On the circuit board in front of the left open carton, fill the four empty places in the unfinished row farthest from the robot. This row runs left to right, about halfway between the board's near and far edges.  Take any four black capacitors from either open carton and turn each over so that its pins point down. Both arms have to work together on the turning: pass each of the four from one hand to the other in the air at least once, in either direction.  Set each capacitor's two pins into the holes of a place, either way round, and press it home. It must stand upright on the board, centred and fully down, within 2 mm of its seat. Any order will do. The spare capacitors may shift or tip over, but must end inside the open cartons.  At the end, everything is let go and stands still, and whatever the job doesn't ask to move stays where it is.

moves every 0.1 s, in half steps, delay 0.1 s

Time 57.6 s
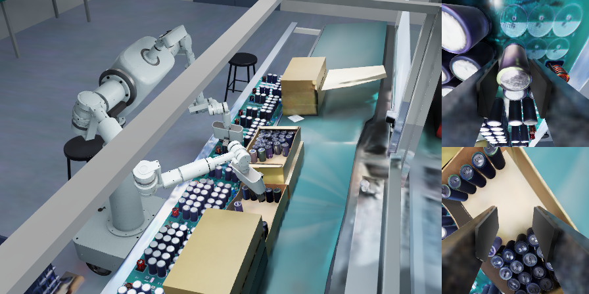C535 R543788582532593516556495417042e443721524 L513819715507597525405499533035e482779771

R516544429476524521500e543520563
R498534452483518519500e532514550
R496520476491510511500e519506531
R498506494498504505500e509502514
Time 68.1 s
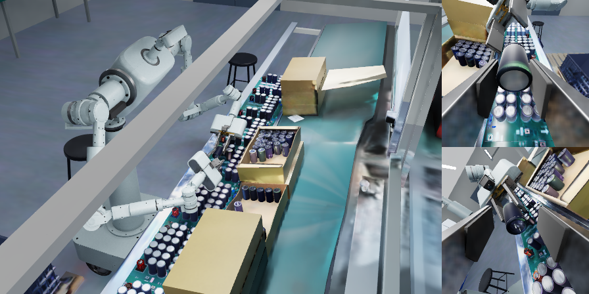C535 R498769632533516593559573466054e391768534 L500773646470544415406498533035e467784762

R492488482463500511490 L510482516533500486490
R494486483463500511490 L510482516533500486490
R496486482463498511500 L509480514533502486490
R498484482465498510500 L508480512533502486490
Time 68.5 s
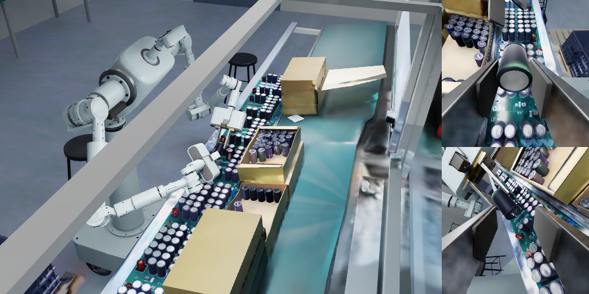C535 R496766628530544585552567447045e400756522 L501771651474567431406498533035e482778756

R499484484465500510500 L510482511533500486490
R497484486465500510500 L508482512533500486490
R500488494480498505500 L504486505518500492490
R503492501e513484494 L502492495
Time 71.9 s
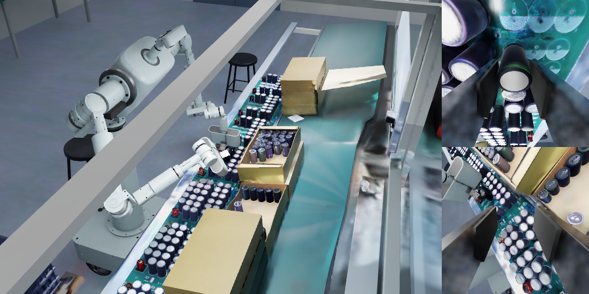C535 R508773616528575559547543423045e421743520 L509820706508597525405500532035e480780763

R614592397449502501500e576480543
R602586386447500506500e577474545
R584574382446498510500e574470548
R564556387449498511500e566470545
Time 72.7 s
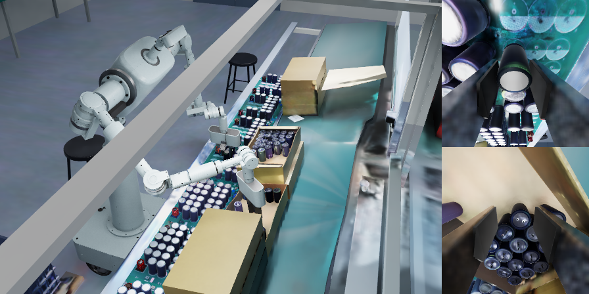C535 R540801572518598496547488412045e447733536 L509820706508597525405500532035e480780763

hold
hold
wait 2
R502510499 L500502500500502500490
R504522499 L500504500
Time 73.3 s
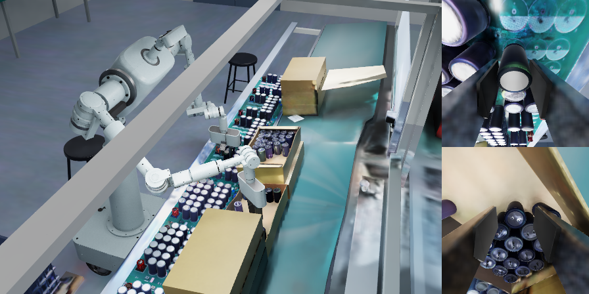C535 R540801571517598494547487413045e448733538 L509820706508597525405500532035e480780763

R504524499 L501506502
R502524499 L500508500e477508493
R502522499 L500508500e471510489
R504520499 L497510499
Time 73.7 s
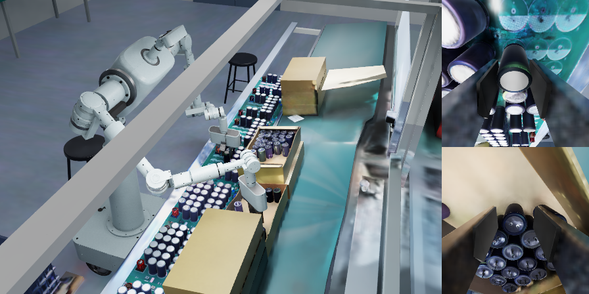C535 R541806570518598494547487412045e448734539 L509821706509597525406500533035e478781762

R501520497 L498508501
R499518498 L500508500
R497514497 L500508500e481506494
R497512497 L500508500e476508491
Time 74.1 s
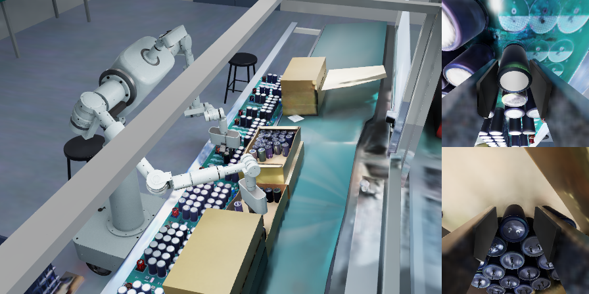C535 R541810570518598494547487412044e448735539 L509822706509597525405500533035e476782762

R499510498 L497508499
R499506498 L498506501
R500502500500498500479 L500502500500502500514
R500500500500498500479 L500500500500500500507
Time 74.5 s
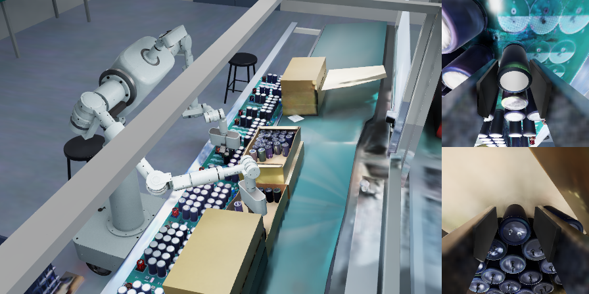C535 R541811570518598495547487413039e448736539 L509823706509597524406500533039e473783761

R500500500500500500490
R500500500500500500490
R500500500500500500490
hold
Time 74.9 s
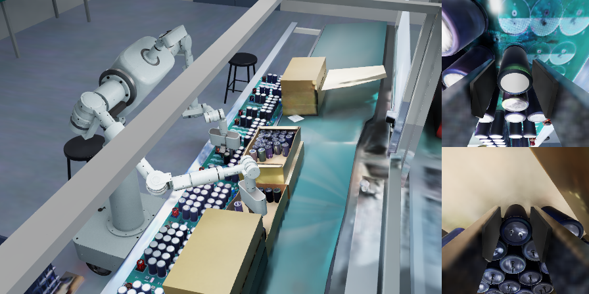C535 R541811570518598495547487413034e448736539 L509823705509597524406500533041e473783761

hold
R498492501 L500492500
R499482503 L500482500
R499478503 L502476499e490502482
R499474503 L502474499e486502479
R498474501 L499476496
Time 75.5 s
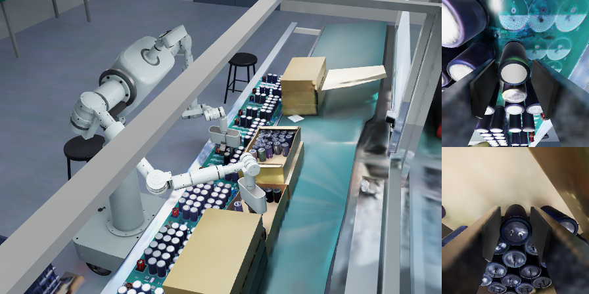C535 R541808571517598495548487413034e448735539 L510820706509596525405500533041e472783759

R499474503 L499476496
R498474501504518499490 L500474494496502501500
R500474500506534498490 L499476490494502502500
R500476500506536498490 L498478488492500503506
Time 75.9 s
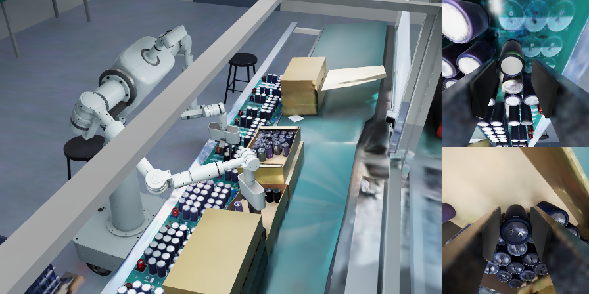C535 R540803571517598494539488409034e448734538 L508815705507597523406499533041e472783756

R500476500508534497490 L497480486492500503506
R500474500508534497490 L498480482492500503500
R499474503506536498490 L497482480492500503500
R499474503517528494490 L497484480492500503500
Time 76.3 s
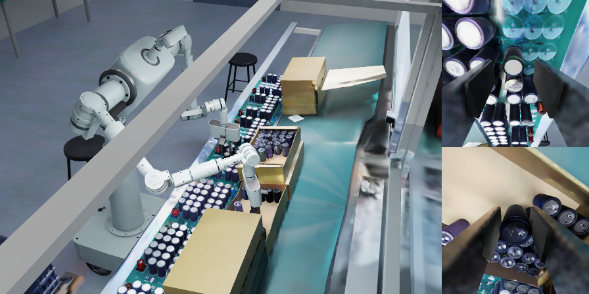C535 R539797571517598495512492401034e448734538 L508811702505598518406499533047e472782754

R499474504528518490490 L497484478492500503500
R496476499531512491490 L497484478492500501500
R494476502533506491490 L497484478492500501500
R497486499519504493490 L498492488
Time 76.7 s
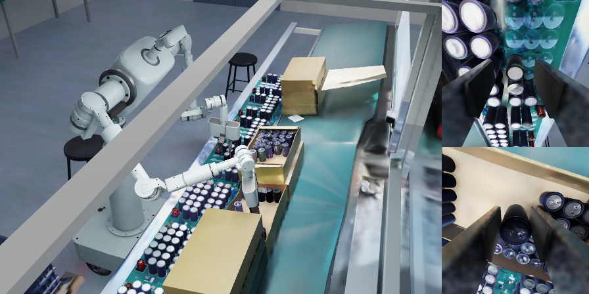C535 R539791572523596513500513401034e443736533 L507807698504599512406500533047e472782751

R498500494
hold
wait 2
R495498517506500498490e492506496
R481496562518496492490e473520490
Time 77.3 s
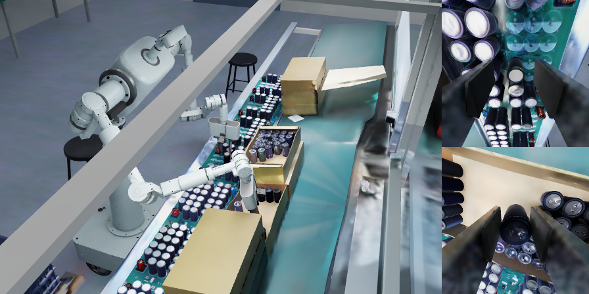C535 R538791572526595518499519402034e438739530 L507807697504599511406500533047e472781750

R457490614534494488490e447538482
R424476652549494487490e429546478
R394456670556492491490e415548475
R369442666559492499490e414542477
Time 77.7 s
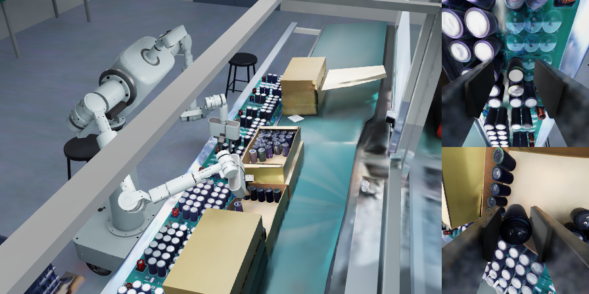C535 R527785600532582547506547412034e428746527 L507807697504599511406500533047e472781750

R365432647554494504490e417534480
R381438607543494508490e433524485
R422460561527496505490e457514492
R469488521509498501490e482506496
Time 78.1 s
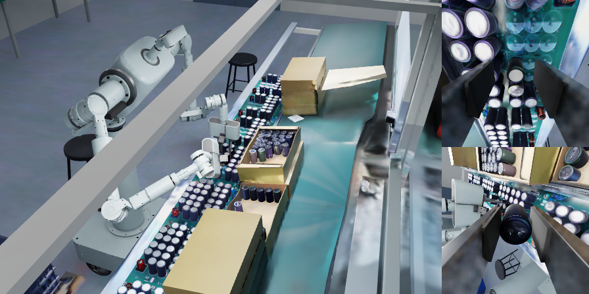C535 R501771629528560575508576436034e413753524 L507807697504599511406500533047e472781750

R494500502
hold
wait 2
L497498486495500504500e498500494
L492488446477500512500e496498482
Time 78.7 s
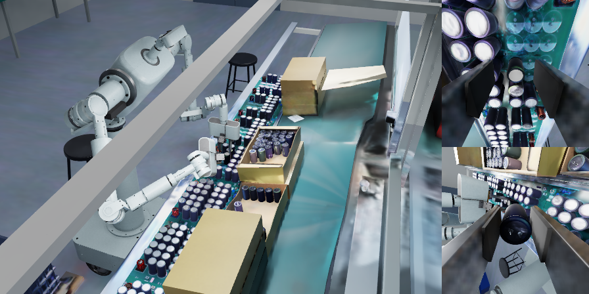C535 R499771630527559576507578438034e411753523 L507807696503599510406499533047e472781749

L484470400456500520500e493496473
L481442367440500523500e489494463
L481412354431500526500e485492457
L483386360428498525500e484490455
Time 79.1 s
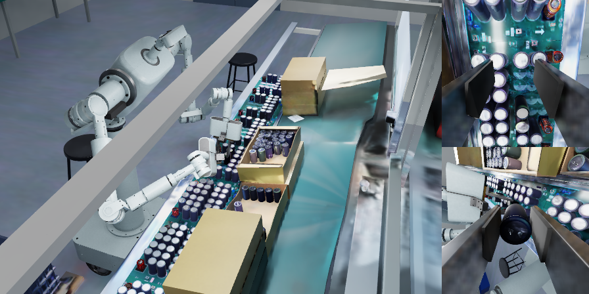C535 R499771630527559576507578438034e411753523 L503797672488596474406497534047e470780743

L486374382433498521500e484490461
L492386416447498518500e489490468
L499428454468498511500e493494479
L500474483489498504500e495498493
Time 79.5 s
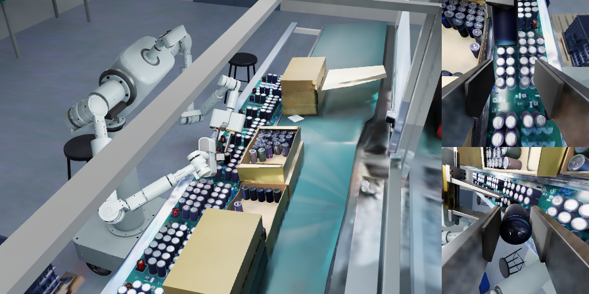C535 R499771630527559576507578438034e411753523 L501774649476572435406499534047e467778735

L501496497
hold
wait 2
R499500504513500495490 L498502494489500504500
R501500508526500489490 L497502491477500508500
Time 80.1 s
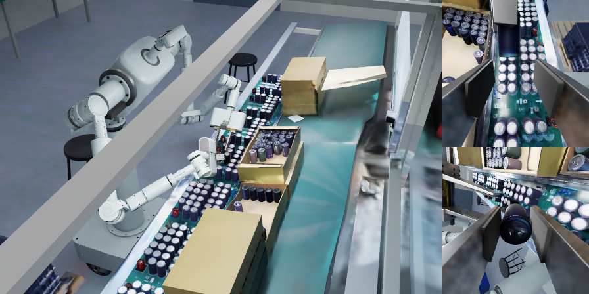C535 R499770630528556578509579439034e409754524 L501771647475568431406500533047e467779736

R499506509530500489490 L495506491475500509500e488524562
R497506510532500489490 L497508491475500509500e496524573
R497504510534500488490 L496514495478500510500
R498504511534500488490 L495510491476500510500
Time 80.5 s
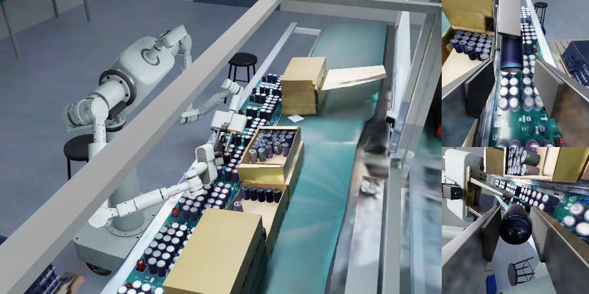C535 R499770632532534588518589459034e397763528 L501771644472552420406501534047e463782746

R498504513534500488490 L494508489474500511500e484514558
R498504513535500490490 L496508489474500511500e494514568
R500504511527500493490 L494514496481500507500
R501502508523500492490 L496510495486500507500
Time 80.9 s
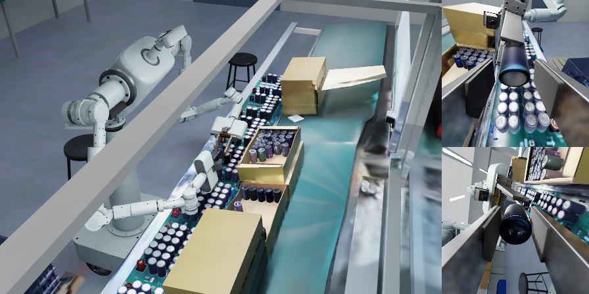C535 R499771635534508594527595482034e389772540 L500772642468533411406501534047e459785754

R501500504513500495490 L497504497491500505477e502502523
L500502500498500501477e510502522
L499504503502500499490
L500500500500500500490
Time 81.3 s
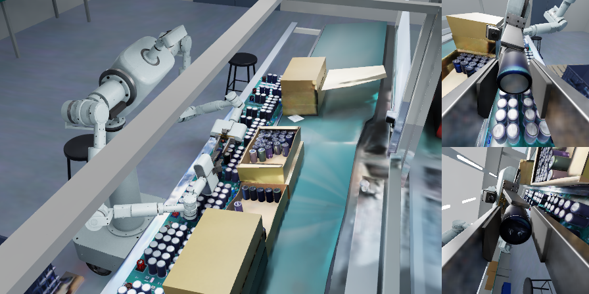C535 R499771635534500594529595490034e388776545 L499772641467527409406500534034e457786757

L500500500500500500490
R500502500500500500520
R500500500500500500520 L499502503
R497500492496500501508 L503500508504500499490e522500526
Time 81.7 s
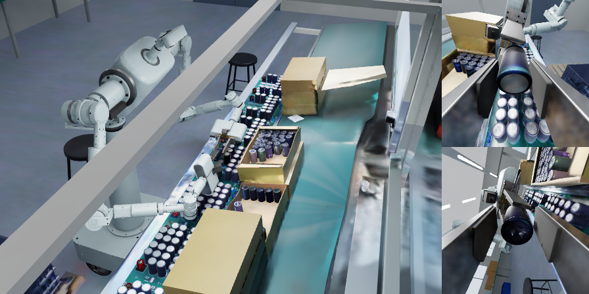C535 R499771635534500594529595490049e388775545 L499772641467527409406500534034e458786758

R495500485492500503500 L505498515506500498490e533498533
R493496481483500506500 L505500521517502494490
R493496481477500508500 L508494518523500492490
R494496487482500504500 L508492512516500492490
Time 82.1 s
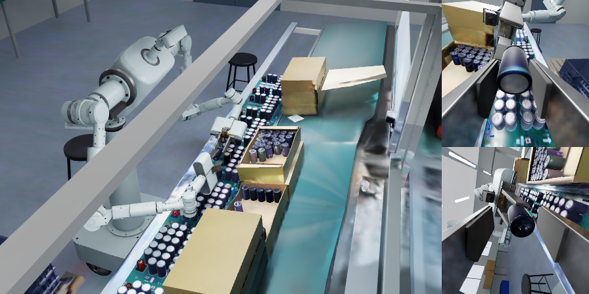C535 R499770632534509594526595482053e388772539 L499773644468536413406498534034e463785762

R494492487477500506500 L505490513522500490490
R494488483468498511500 L505486515531500487490
R494488483463498511491 L509482514533500486490
R496486482463500511491 L510480516533500486490
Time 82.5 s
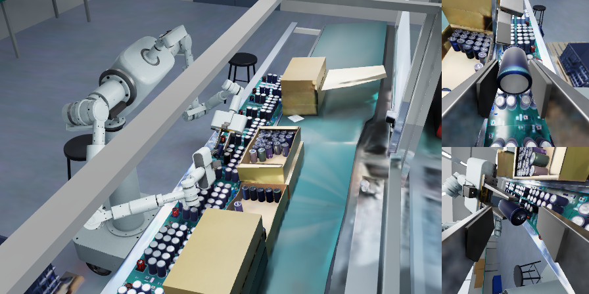C535 R497768629532530590519591463050e394763527 L500771648471556422406498534034e475781759

R494486483463500511500 L510480516533500484490
R496484482465500510500 L508480512533500484490
R499484484465498510500 L508482512533502486490
R499484485463498511500 L508482512533502486490
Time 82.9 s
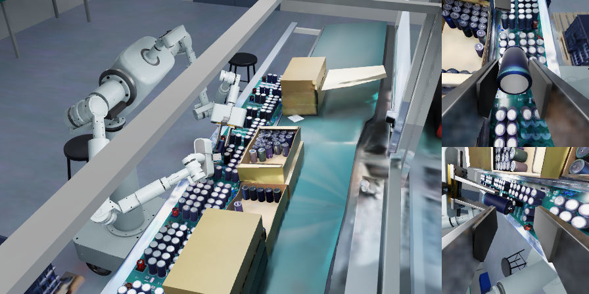C535 R496766625528556578510579439045e406751519 L502769652478577441406498533034e490773751

R502488493480500505500 L506486504518500492490
R504492501e508486493 L501492497
Re500492494
hold
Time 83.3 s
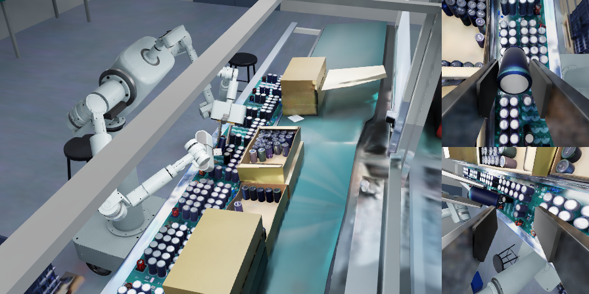C535 R496764624525566570508571430045e414744517 L503766653482585450406500534034e498767745

hold
hold
L499526509510500499490e498502501
L494590538537500491490e493506498
L489646578566500483490e485510494
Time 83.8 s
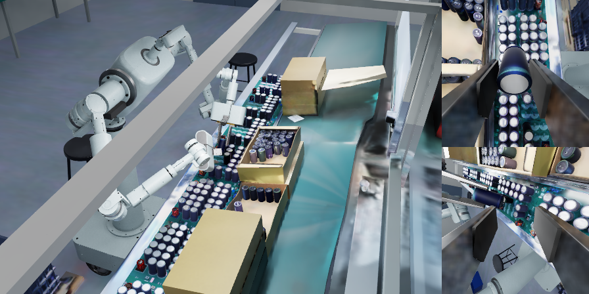C535 R496764624525566570508571430045e414744517 L503772655484589457406499534034e498767745

L488660612581502476490e481514494
L493634625580502468490e479514495
L496588611565502469490e481512494
L498544568541502479490e488508496
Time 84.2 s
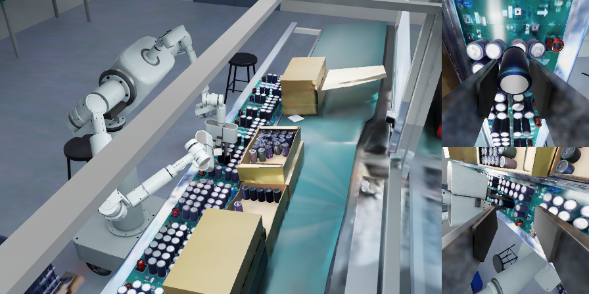C535 R496764624525566570508571430045e414744517 L502801679503599512405499533034e494769743

L500514523516502492490e494502496
hold
hold
hold
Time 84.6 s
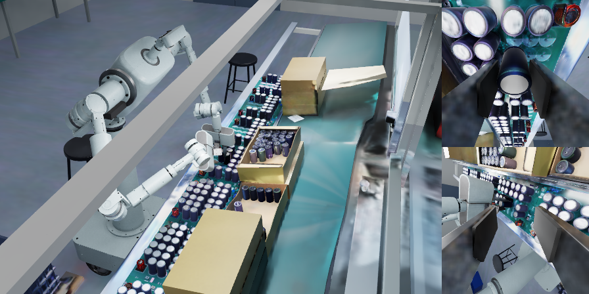C535 R496764624525566570508571430045e414744517 L502805686509596525406501533034e492771743

hold
L499518496498500501490e482512504
L499558492496498501490e444536509
L497586497e415548511
L491572505e427538509
L491532505e468516505
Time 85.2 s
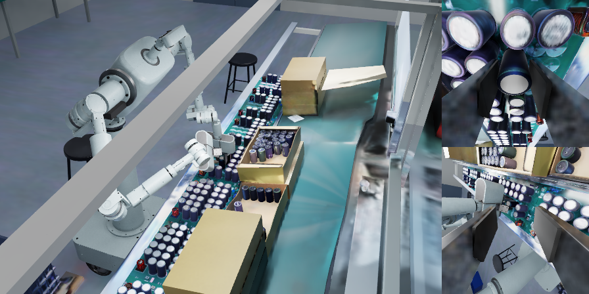C535 R496764624525566570508571430045e414744517 L502817685509597524405501532034e482776744

L497506503
hold
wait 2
R512512492495498498500e505498502
R543544470480494492500e525494510
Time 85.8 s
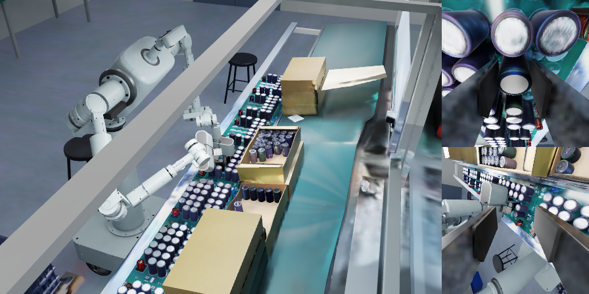C535 R496765624525567570508570430045e416744517 L502820685509597523405501532034e478778745

R576582444462490488500e550490521
R594608418445484487500e569482529
R600618393435478491500e580474536
R596608374431474496500e583466539
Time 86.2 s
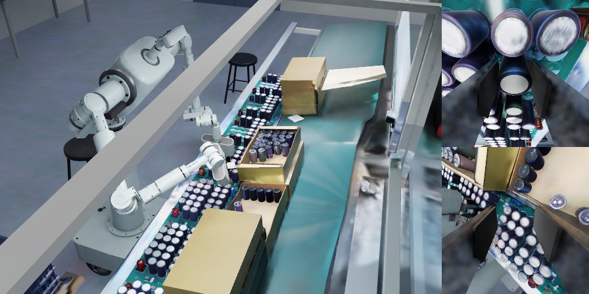C535 R513784608526585546522542412045e426740521 L502820685509597523405501532034e478778745

R582586364429472502500e580460540
R565558370436474505500e570460537
R545532393449482507500e553468530
R524512435470490504500e530480519
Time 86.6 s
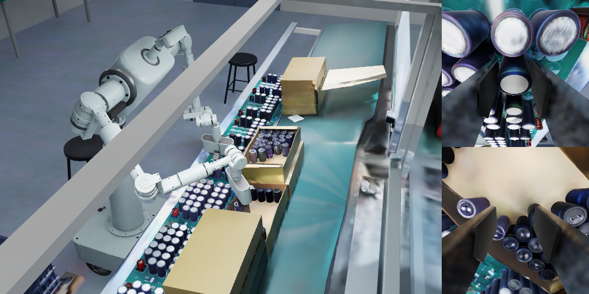C535 R529802579519598503540496408045e441733529 L502820685509597523405501532034e478778745

R509502478490496501500e511492507
hold
hold
hold
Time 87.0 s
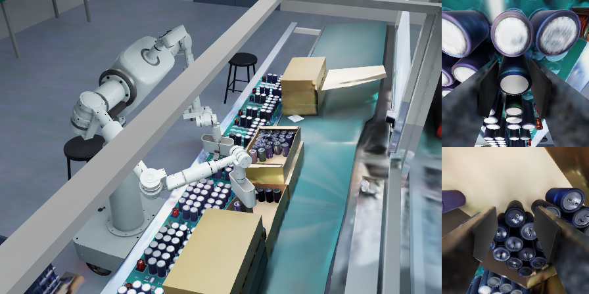C535 R531802573518598495542488410045e444731531 L502820685509597523405501532034e478778745

hold
R501512502498496501500 L499504498500502500490
R503522501498492501500 L501506496
R502524499 L501506497
R501522497 L500506500e481506494
R502522499 L500506500e477508493
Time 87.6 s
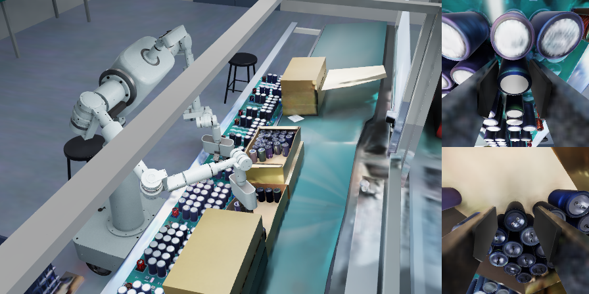C535 R532806573518598495546487412045e444732532 L502821684509597524406501533034e478778745

R504522499 L497508499
R501518497 L499508498
R499516498 L502508499
R499516496 L500508500
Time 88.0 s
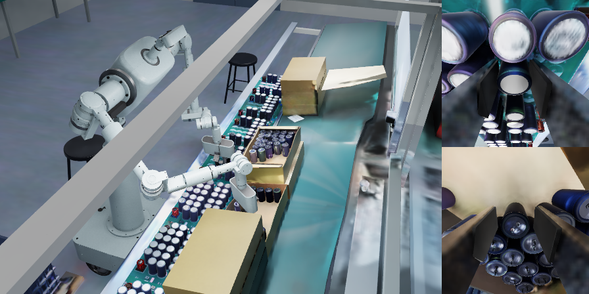C535 R532810573518598495546487412045e444734533 L502822684509597524406500533034e475779744

R499512496 L500508500e482506496
R499508498 L500506500e479506495
R499506498 L497504499
R499504498500500500479 L500502500500500500514
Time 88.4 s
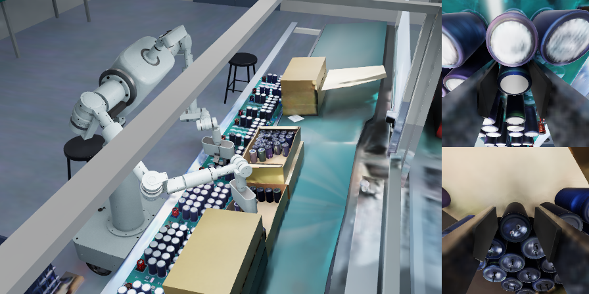C535 R532813572518598495546487412045e443735533 L502823684509597524406500534034e473780744

R500502500500500500479 L500502500500500500507
R500500500500500500490
R500500500500500500490
R500500500500500500490
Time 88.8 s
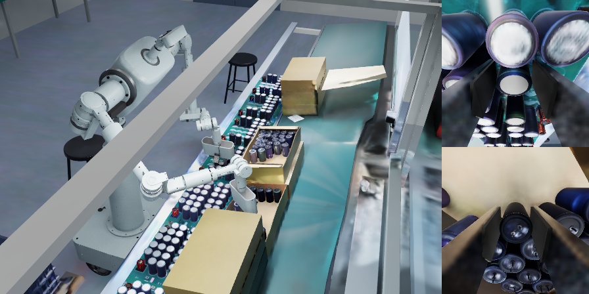C535 R532813572518598495546487412034e443735533 L502824684509597524406500534041e473780744

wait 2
R498490501 L500490500
R498482501 L500480500
R499478503 L502476499
R499474503 L502474499
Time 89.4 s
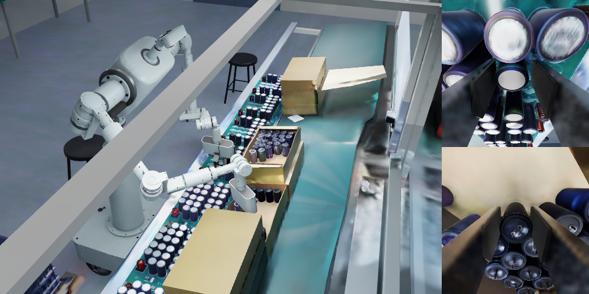C535 R531811573517598495546487412034e443734533 L501822685509597524406500533041e473780743

R499474503 L501474497
R499474503 L499474496
R499474504498484501490 L499476492491500503500e492500494
R499474504494468502490 L498478488483500506500
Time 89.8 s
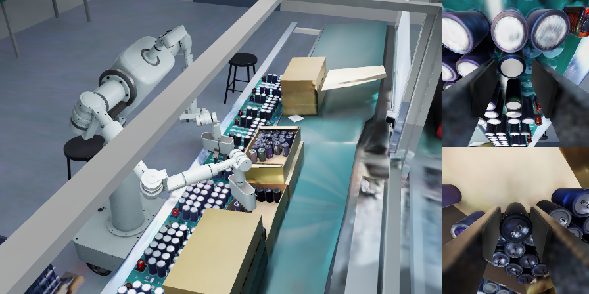C535 R531806574517598495549487414034e444732532 L502816684508597523406500533041e473779742

R499474503494464502490 L496480489481500507506
R497474503494464502490 L497480486481500507506
R499474504507474495490 L497482484482500508500
R501474508520482491490 L495482480480500509500
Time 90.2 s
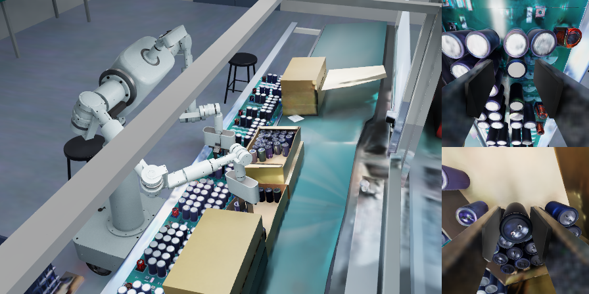C535 R531800575518598497570486430034e444728529 L501811680504600508406501533047e472780742

R496474501524484490490 L495484480479500507500
R494474502523484488490 L495486480481500507500e507502519
R494474500521484488490 L495486479481500507500e511502519
R494474502521484488490 L497484480481500507500
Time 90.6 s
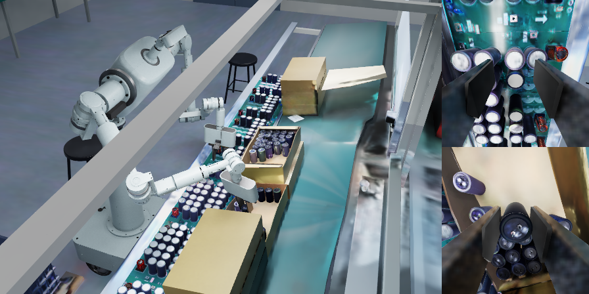C535 R530795576525595517578491438034e435729521 L499808676497600493406500533047e471781745

R497486499513492494490 L499492490491500503500
R499498496
hold
hold
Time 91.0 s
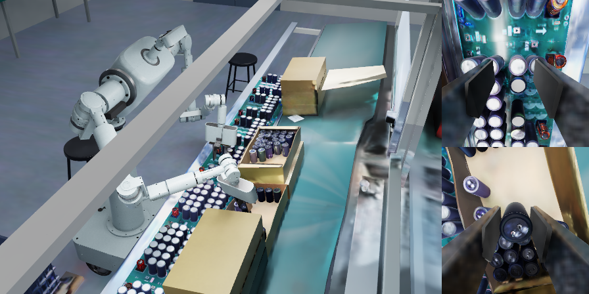C535 R529792575527593525581492441034e430730517 L500806674496599486405500533047e471781746

hold
R497498510501496497490e496504499
R487498536506486494490e490514501
R475496568511472490490e482528504
R461488594514460485490e475540507
R449480609518454479490e467546507
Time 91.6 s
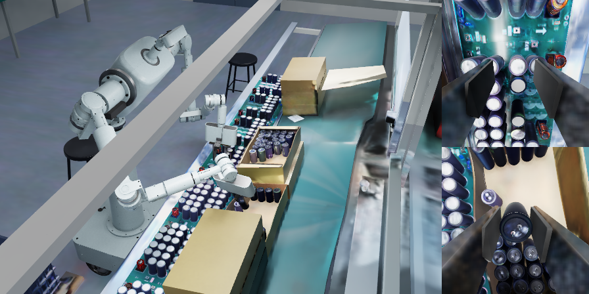C535 R525791588528589536589490455034e427734518 L500806674496599486406500533047e471781746

R440470618521450474490e460550507
R431460617521450469490e457552511
R428452610520454467490e453550510
R427448595518458466490e453546512
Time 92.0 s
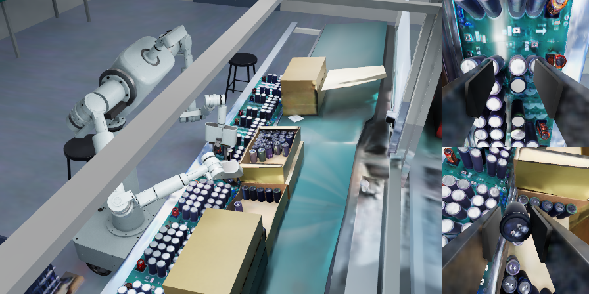C535 R512782613528575560596473489034e419744520 L500806674496599486406500533047e471781746

R433448581519464468490e455540511
R442454565516472473490e461532509
R454464545510480480490e470522506
R472478524506488487490e482512504
